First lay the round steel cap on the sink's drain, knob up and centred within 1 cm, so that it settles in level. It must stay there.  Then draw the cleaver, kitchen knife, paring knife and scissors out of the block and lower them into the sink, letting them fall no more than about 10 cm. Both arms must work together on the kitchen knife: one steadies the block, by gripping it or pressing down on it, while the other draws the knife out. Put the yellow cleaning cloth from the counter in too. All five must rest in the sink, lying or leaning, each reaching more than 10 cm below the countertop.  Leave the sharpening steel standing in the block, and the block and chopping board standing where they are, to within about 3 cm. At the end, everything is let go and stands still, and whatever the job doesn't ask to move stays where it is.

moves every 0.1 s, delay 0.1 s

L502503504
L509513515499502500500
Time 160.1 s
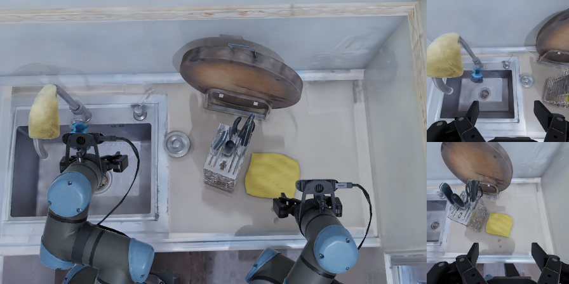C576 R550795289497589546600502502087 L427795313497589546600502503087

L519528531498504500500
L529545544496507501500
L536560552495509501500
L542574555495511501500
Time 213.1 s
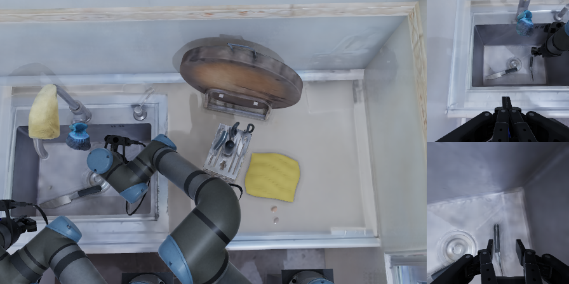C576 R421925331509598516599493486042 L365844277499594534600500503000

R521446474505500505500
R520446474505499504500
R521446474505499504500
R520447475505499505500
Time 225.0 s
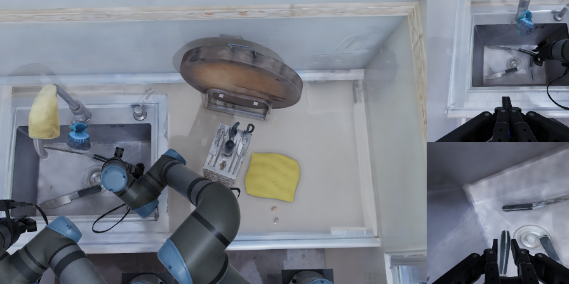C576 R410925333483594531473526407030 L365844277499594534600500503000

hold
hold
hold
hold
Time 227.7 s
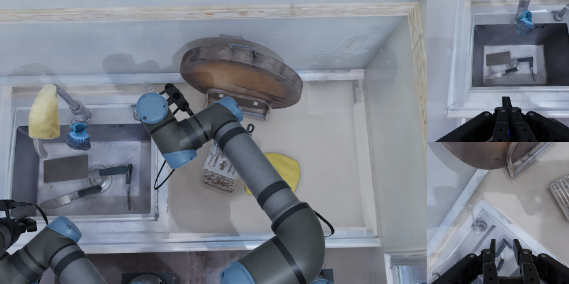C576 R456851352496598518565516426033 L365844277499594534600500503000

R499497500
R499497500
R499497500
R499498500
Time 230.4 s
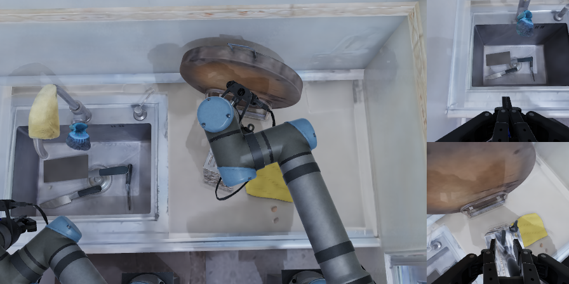C576 R512824341519596520582496443033 L365844277499594534600500503000

R502512502
hold
hold
hold
R500500500500500500466
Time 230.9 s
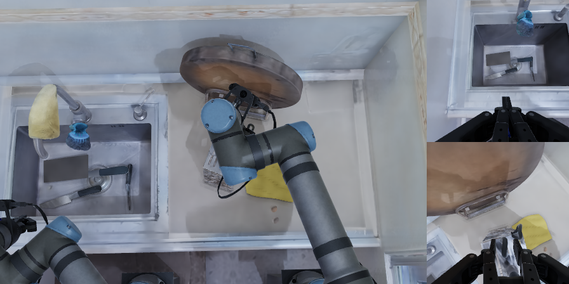C576 R513830342519596520582496443033 L365844277499594534600500503000

R500500500500500500466
R500500500500500500468
R500500500500500500485
R500500500500500500489
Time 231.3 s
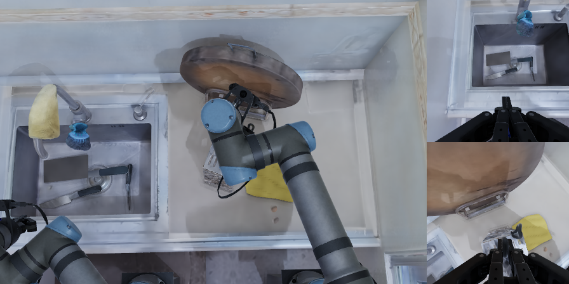C576 R513830342519596520582496443011 L365844277499594534600500503000

R500500500500500500489
R500500500500500500489
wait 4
R499491498
R498483496
R497473494
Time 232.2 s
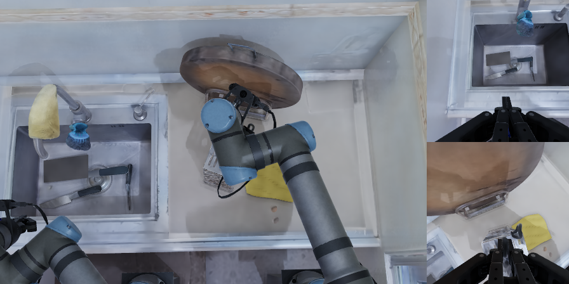C576 R513830342519596519582495443011 L365844277499594534600500503000

R497469494
R497467494
R497468494
R497465494
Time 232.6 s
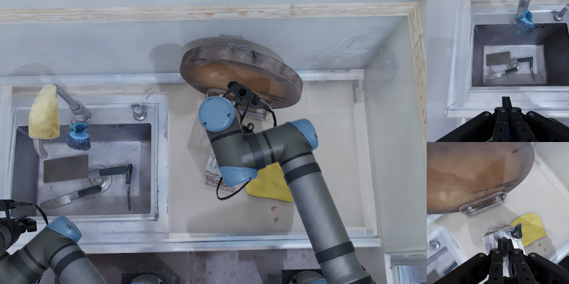C576 R512820340519596519582495443011 L365844277499594534600500503000

R497463495
R498458497
R499456498
R500454499
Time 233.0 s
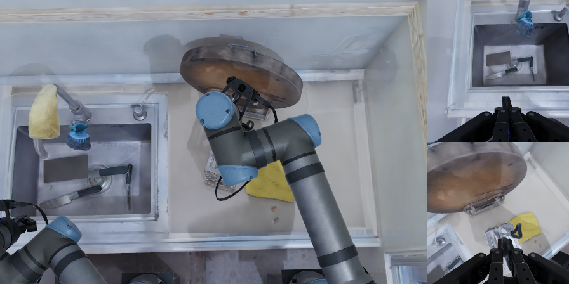C576 R511807338519596519582496443011 L365844277499594534600500503000

R500455500
R500455501
R500455501
R495457501502499498490
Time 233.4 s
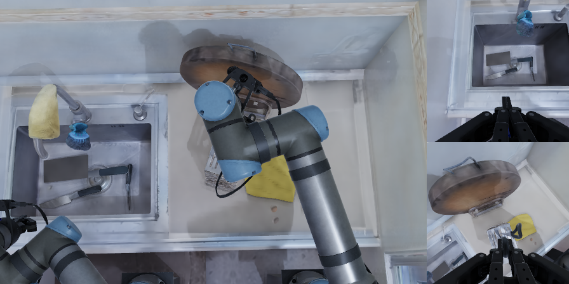C576 R511791338519596520582496443011 L365844277499594534600500503000

R490458503503499496490
R490474502503499496490
R496488501
hold
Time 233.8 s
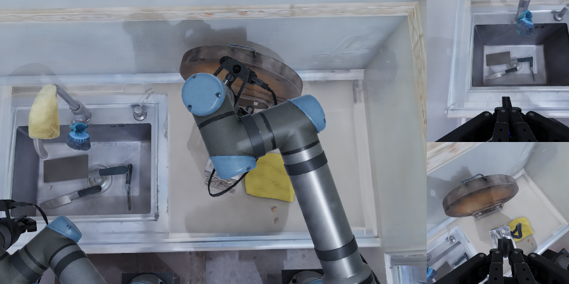C576 R508779339522595523582494443011 L365844277499594534600500503000

hold
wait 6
R493506503
R473523511499499503490
R443549520498499506490
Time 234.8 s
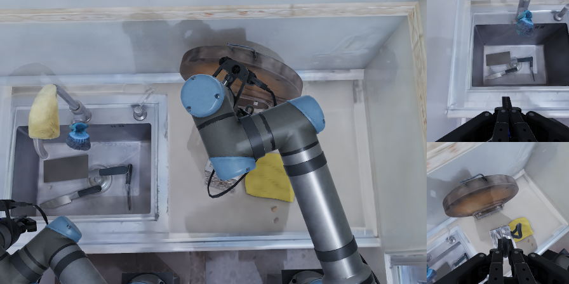C576 R507779339522595523582495443011 L365844277499594534600500503000

R414578523497498509490
R392600517496497510490
R425572508497498507490
R418582498495498507490
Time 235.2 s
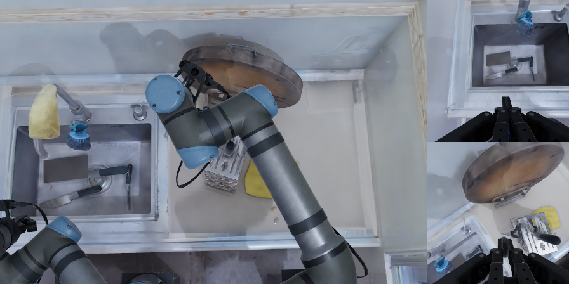C576 R478806345511597521584502446011 L365844277499594534600500503000

R407598486494498508490
R416589485495497507490
R422590473495498506490
R421596461494498507490
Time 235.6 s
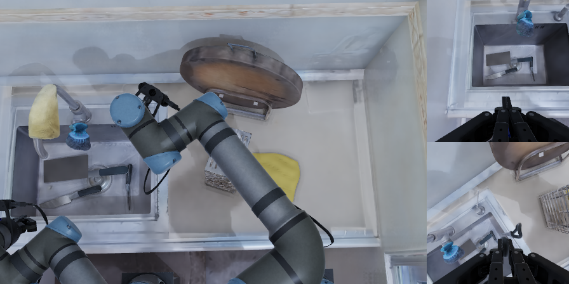C576 R449835341502599515585506448011 L365844277499594534600500503000

R430586463494498506490
R444578459494498505490
R451573457494499504490
R445586445493498504490
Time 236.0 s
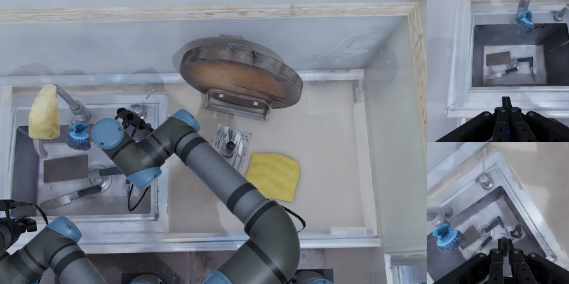C576 R426864328494599509586509449011 L365844277499594534600500503000

R467555463495499502490
R487526482
R497508496
R500503500
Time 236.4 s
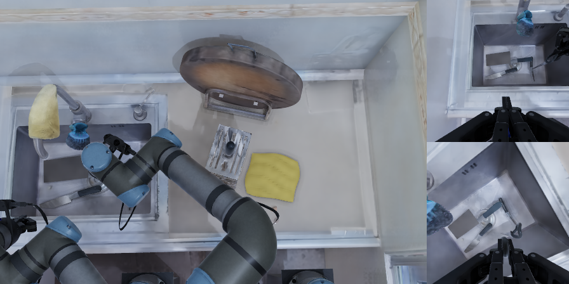C576 R414882316492600503586509450011 L365844277499594534600500503000

R500503500
R500503500
R500503499
hold
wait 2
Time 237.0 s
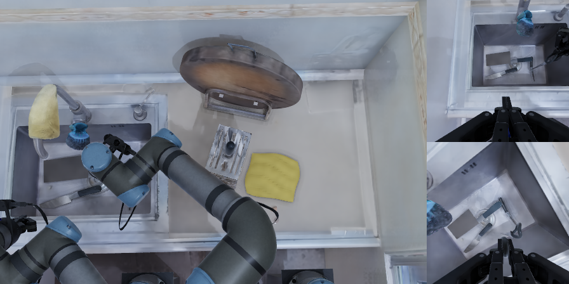C576 R414883316492600503586509450011 L365844277499594534600500503000

R496504500500501502490
R484515500498503505490
R469530500496506510490
R455544499493509515490
R447552496492511519490
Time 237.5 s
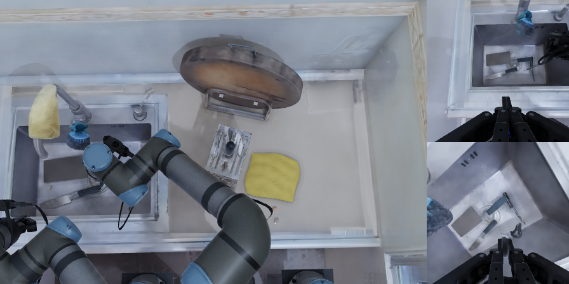C576 R407890315484599500583514445011 L365844277499594534600500503000

R444557493490512521490
R446558488488512521490
R452555484487510520490
R461549482487508519490
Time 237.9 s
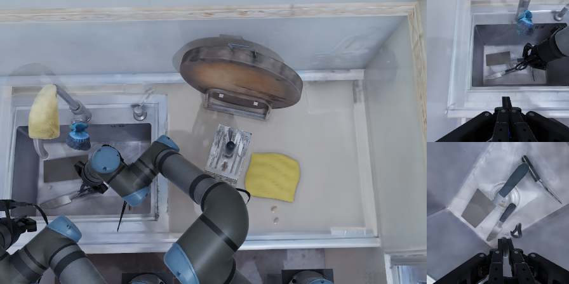C576 R386912311456589491567526430011 L365844277499594534600500503000

R471541482488506516490
R480531484490505512490
R488519489494503507490
R495508495498501504490
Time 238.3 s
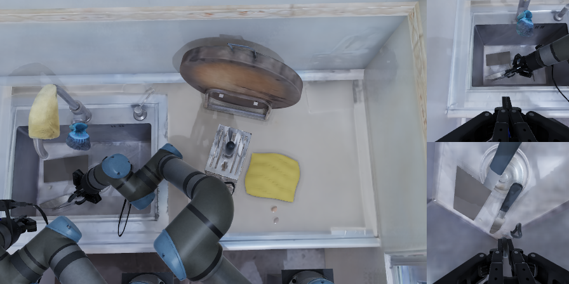C576 R378924306442580484558526423011 L365844277499594534600500503000

R498501499
hold
hold
hold
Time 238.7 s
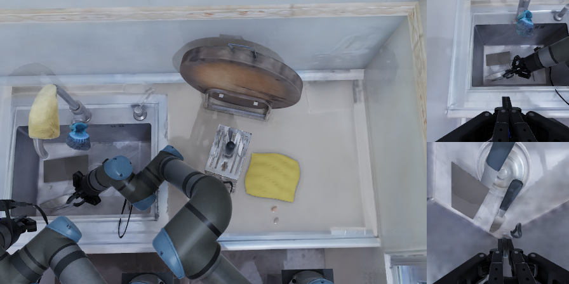C576 R377925305440578483557527423011 L365844277499594534600500503000

R500500500500500500540
R500500500500500500540
R500500500500500500540
R500500500500500500531
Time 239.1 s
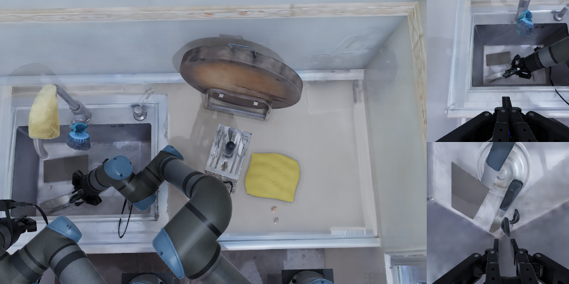C576 R377925305440578483557527423030 L365844277499594534600500503000

R500500500500500500517
hold
hold
hold
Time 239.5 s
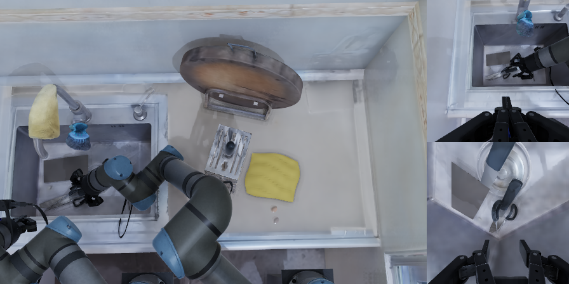C576 R377925305440578483557527423054 L365844277499594534600500503000

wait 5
R501489500
R502478500
R513462498502501497500
R522454497505502495500
R534452495507503492500
R537453493508504491500
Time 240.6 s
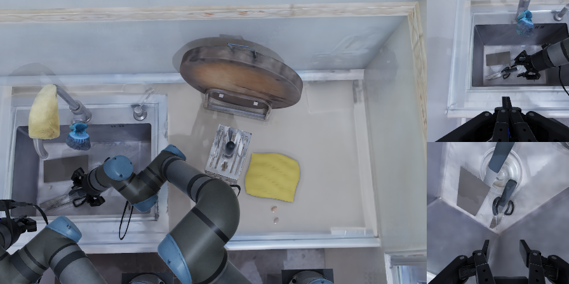C576 R384912304444582488557527422054 L365844277499594534600500503000

R541454493508504491500
R541454493508504491500
R541454493508503491500
R541454493508504491500
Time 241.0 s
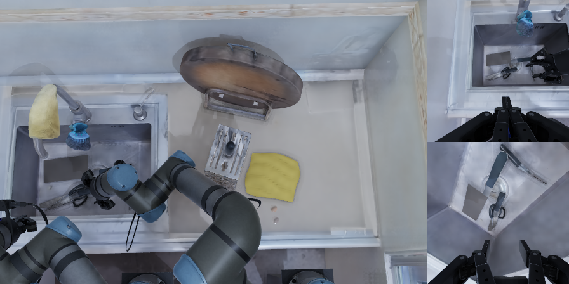C576 R397898302453588497557527422054 L365844277499594534600500503000

R541454492508504491500
R541455493508504491500
R538457493508503491500
R536459493507503492500
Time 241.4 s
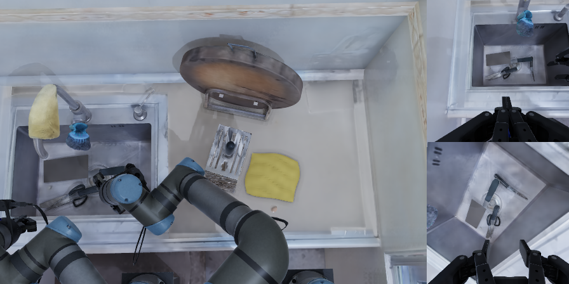C576 R412883300464593508556528422054 L365844277499594534600500503000

R522474495505502496500
R510487497
hold
hold
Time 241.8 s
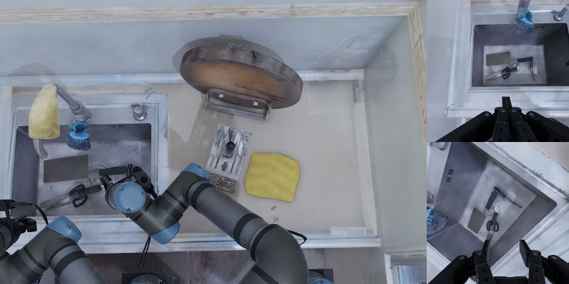C576 R420875298469594514556530423054 L365844277499594534600500503000

hold
R510497502500501499500
R536495507500505496500
R575492512500511492500
R611491511500516489500
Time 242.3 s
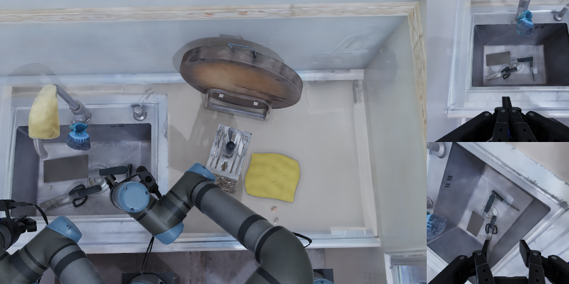C576 R427874300472595515554528421054 L365844277499594534600500503000

R638493502499519486500
R652499488498521484500
R601501487498514490500
R599507476498515490500
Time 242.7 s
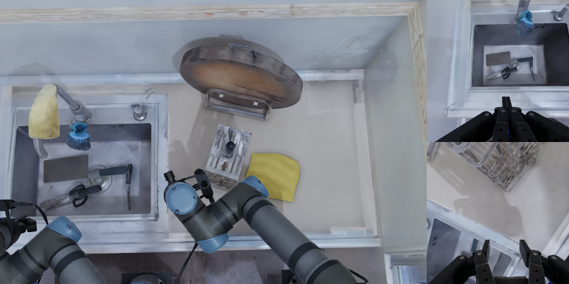C576 R474873299493598517539518410054 L365844277499594534600500503000

R603514464497515489500
R632522446496520484500
R606524446496517487500
R578523452497513489500
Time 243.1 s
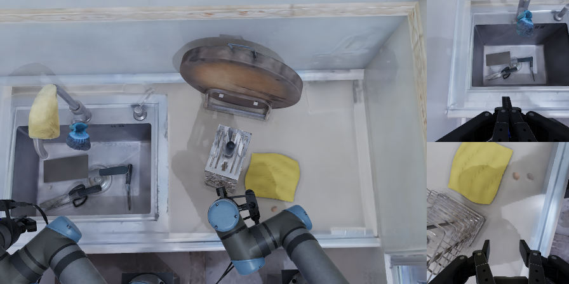C576 R513878285511599513522510403054 L365844277499594534600500503000

R547517468498508494500
R520508485499504497500
R505502497
hold
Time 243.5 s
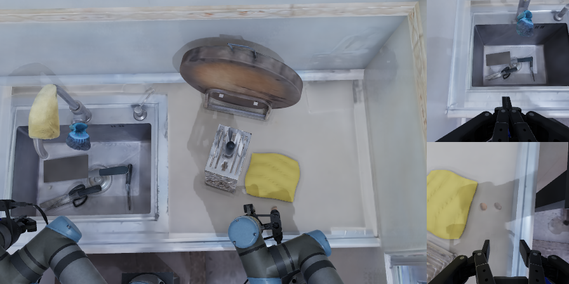C576 R529884275519598509513506401054 L365844277499594534600500503000

hold
hold
R496499518499505503500
R491500558496515512500
R492503598494525519500
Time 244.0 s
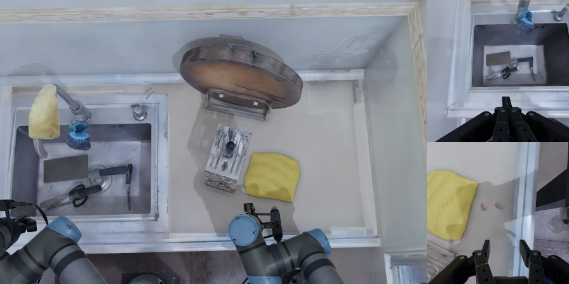C576 R529883279517598507509506401054 L365844277499594534600500503000

R500506596495523519500
R503505554497513510500
R502502515499504503500
hold
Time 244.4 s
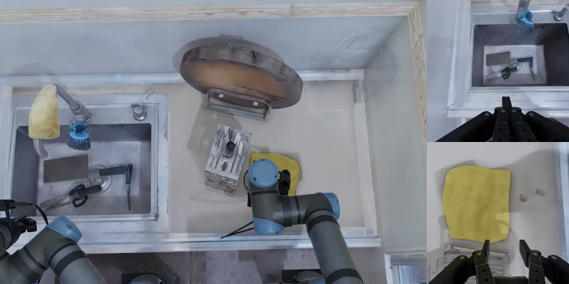C576 R528885305500600500485500401054 L365844277499594534600500503000

hold
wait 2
R500511502
R499531503
R499540502
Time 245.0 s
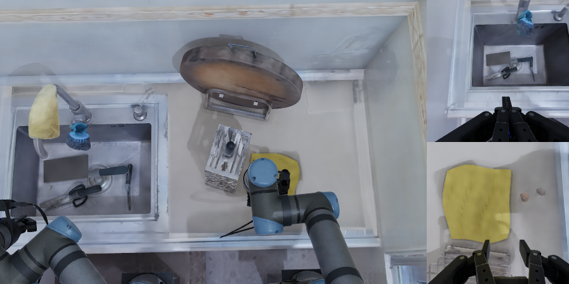C576 R528887306500600500485500401054 L365844277499594534600500503000

R500527500
R500509499
hold
hold
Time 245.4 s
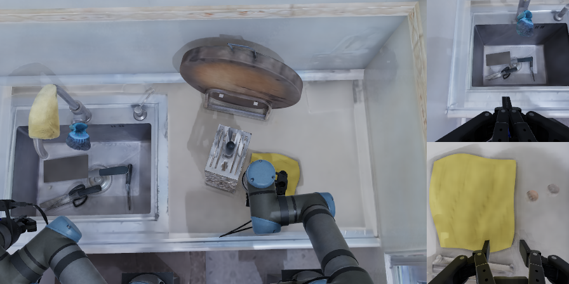C576 R527895306500600500485500401054 L365844277499594534600500503000

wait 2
R501501499
R501502499
hold
R500502500
R500502500
R500502500
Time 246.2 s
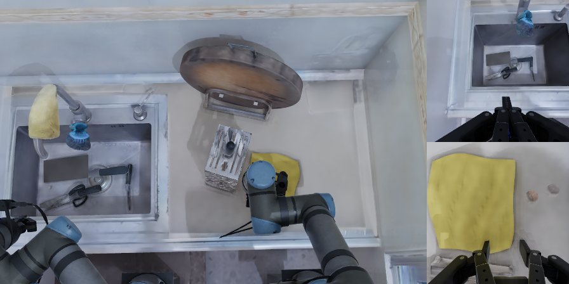C576 R528896306500600500485500401054 L365844277499594534600500503000

R500502500
R500502499
R500502499
R500502499
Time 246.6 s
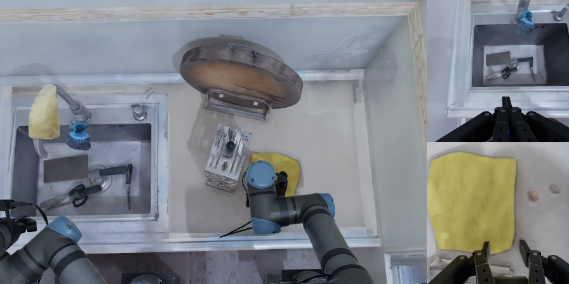C576 R528896306500600500485500401054 L365844277499594534600500503000

R500503500
R500503500
R500500500
R500500500
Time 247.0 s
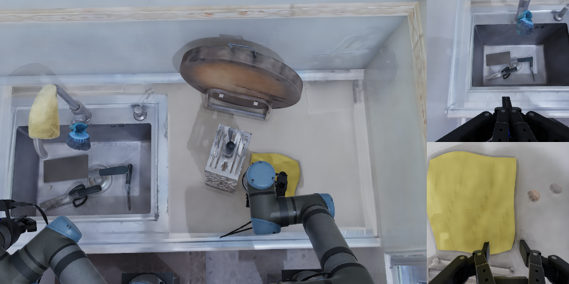C576 R527897306500600500485500401054 L365844277499594534600500503000

hold
hold
R500499501
R500498501
R500498500500500500460
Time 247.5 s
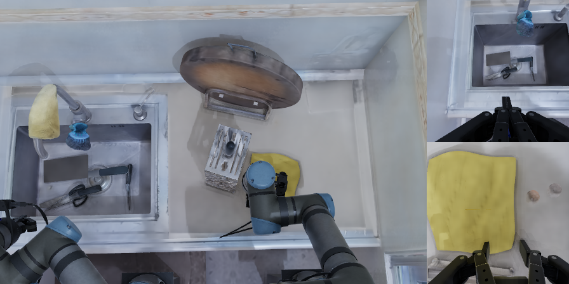C576 R528897306500600499485499401054 L365844277499594534600500503000

R500499500501500500460
R500499501501500500460
R500500500500500500465
R500500500500500500467
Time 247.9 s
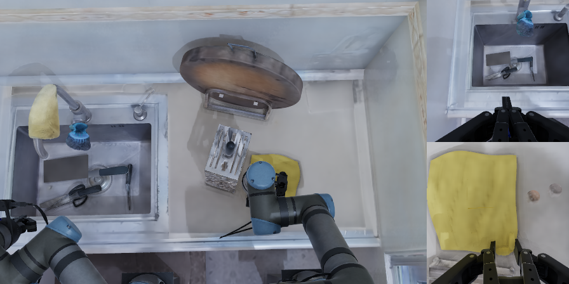C576 R528897306500600500485500401033 L365844277499594534600500503000

R500500500500500500467
R500500500500500500467
hold
hold
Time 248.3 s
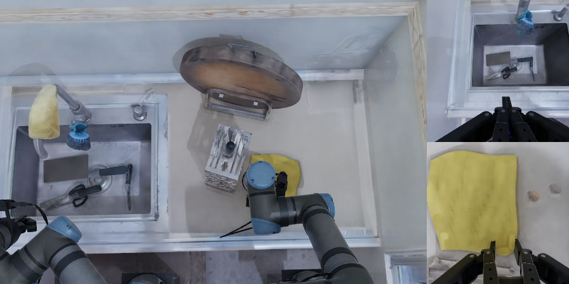C576 R528897306500600500485500401033 L365844277499594534600500503000

hold
hold
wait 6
R502489499
R503478498
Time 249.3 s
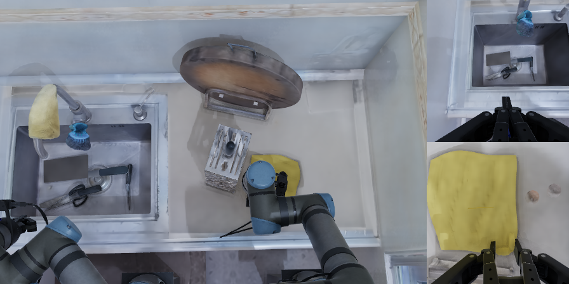C576 R528896306500600499485499401033 L365844277499594534600500503000

R506462498
R507455497
R508448496
R508448495
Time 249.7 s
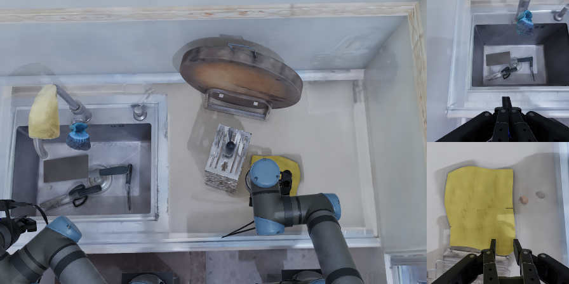C576 R530883305500600499485499401033 L365844277499594534600500503000

R505447492
R503447490502500500490
R497446483
R492447479503500499490
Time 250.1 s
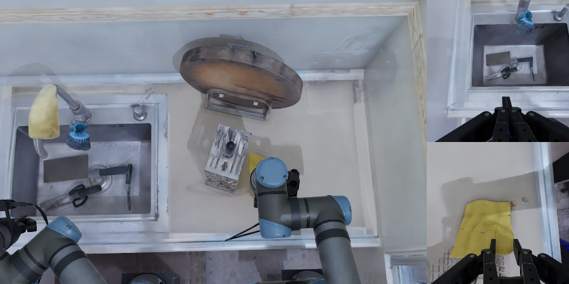C576 R531864302500600500485500401033 L365844277499594534600500503000

R484450472504500498490
R480453468505500498490
R475458463505499498490
R472460461505499498490
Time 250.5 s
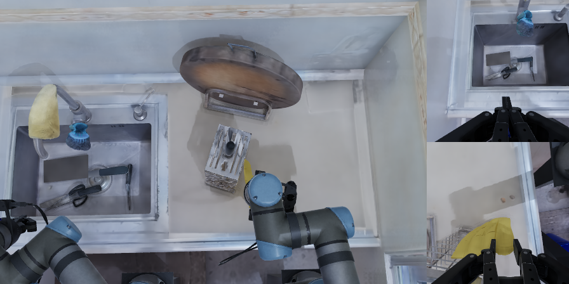C576 R525845290502600506485506401033 L365844277499594534600500503000

R470463460506499497490
R470462460506500497490
R471462460506500498490
R471462460505500498490
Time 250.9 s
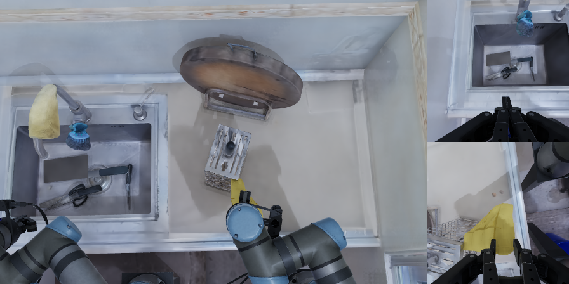C576 R515833277505599512486513402033 L365844277499594534600500503000

R472464462505500498490
R473467465505500498490
R484481479503500499490
R493492491
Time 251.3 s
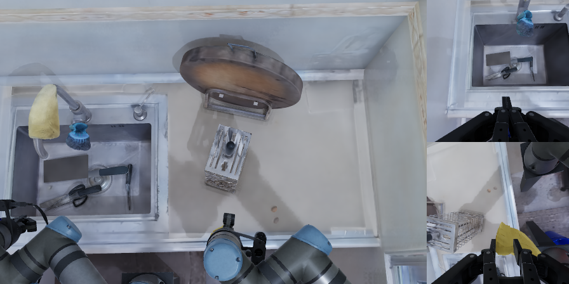C576 R506820264507598518486519403033 L365844277499594534600500503000

hold
hold
hold
R497501502
